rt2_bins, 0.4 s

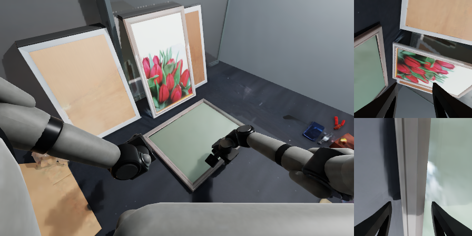R 494 -156 22, -2 -5 -100, 75 66 -5, 47. L 446 199 236, 88 24 -42, 28 45 85, 41. Base. Camera 64 60 750, 69 0 -72, 0 -100 0

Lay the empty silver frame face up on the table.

0 128 128 127 128 129 129 120 128 128 128 128 128 128 137 128 128 128
